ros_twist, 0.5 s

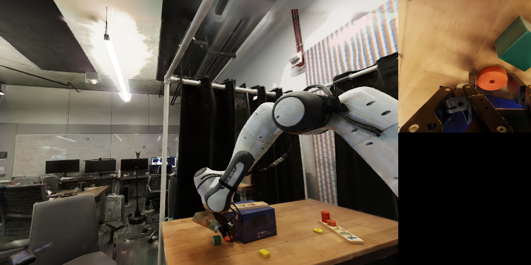R 628 75 13, 10 -41 -91, 97 25 -1, 40. Camera -63 498 392, 91 -40 14, -39 -92 -4

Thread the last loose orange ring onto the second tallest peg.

twist: {linear: {x: -0.011, y: 0.029, z: 0.074}, angular: {x: 0.00, y: -0.01, z: 0.00}}
gripper: {position: 0.000}
